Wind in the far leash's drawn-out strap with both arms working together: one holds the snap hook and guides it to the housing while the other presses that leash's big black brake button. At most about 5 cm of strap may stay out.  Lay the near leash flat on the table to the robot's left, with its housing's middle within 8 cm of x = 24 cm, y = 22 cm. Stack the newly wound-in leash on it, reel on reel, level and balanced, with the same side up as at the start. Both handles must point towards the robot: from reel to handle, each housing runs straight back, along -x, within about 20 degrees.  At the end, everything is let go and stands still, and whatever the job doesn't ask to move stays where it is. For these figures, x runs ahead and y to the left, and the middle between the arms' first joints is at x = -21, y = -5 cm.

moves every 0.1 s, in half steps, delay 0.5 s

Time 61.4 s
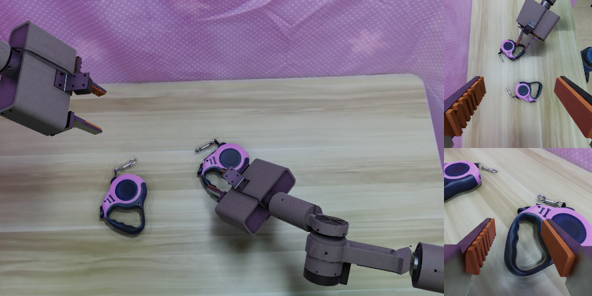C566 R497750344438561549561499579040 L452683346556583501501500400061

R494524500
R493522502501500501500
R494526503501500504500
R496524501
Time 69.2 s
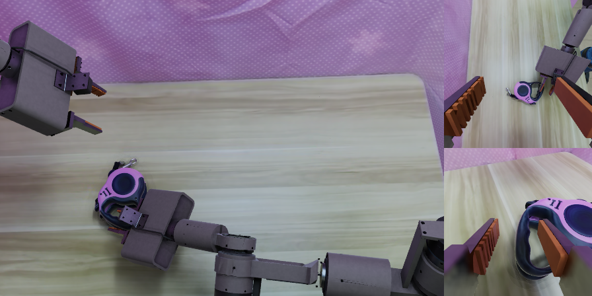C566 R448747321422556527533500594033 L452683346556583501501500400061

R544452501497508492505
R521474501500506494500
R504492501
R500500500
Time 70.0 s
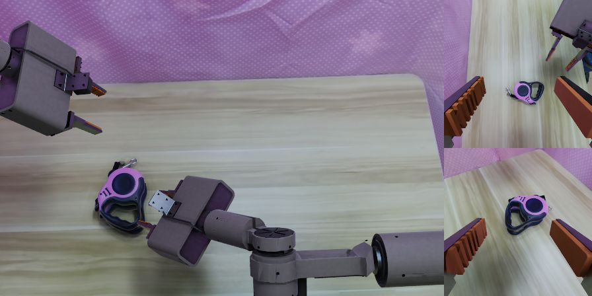C566 R469722319434567534546500589056 L452683346556583501501500400061

hold
hold
hold
hold
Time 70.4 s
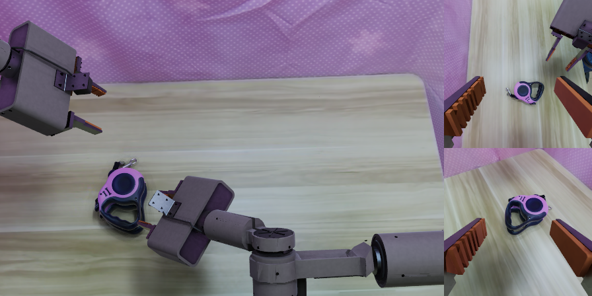C566 R469722319434567534546500589056 L452683346556583501501500400061

hold
hold
hold
hold
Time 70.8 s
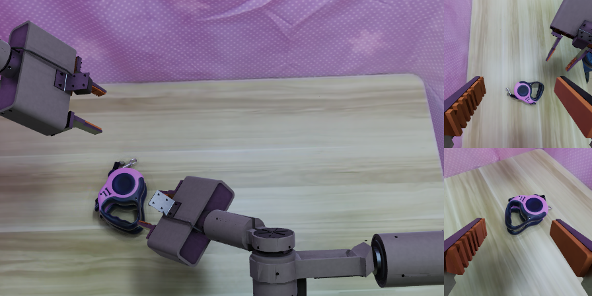C566 R469722319434567534546500589056 L452683346556583501501500400061

done
